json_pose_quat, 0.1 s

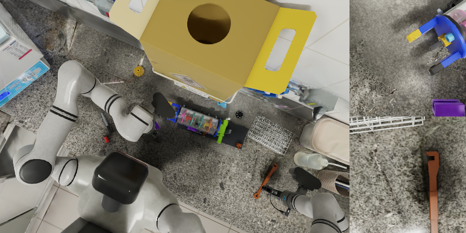R 170 -538 62, -9 2 -100, -18 -98 0, 28. L 216 22 104, 0 0 -100, -48 -88 0, 23. Camera 216 -84 933, 10 4 -99, 41 -91 0
{"right": {"position": [0.170, -0.538, 0.062], "rotation": [0.004, -0.995, 0.092, 0.045], "gripper": 0.028}, "left": {"position": [0.216, 0.022, 0.104], "rotation": [0.002, 0.969, -0.247, 0.000], "gripper": 0.023}}

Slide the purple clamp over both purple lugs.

{"left": {"position": [0.218, -0.010, 0.100], "rotation": [0.001, 0.982, -0.187, 0.000], "gripper": 0.000}}
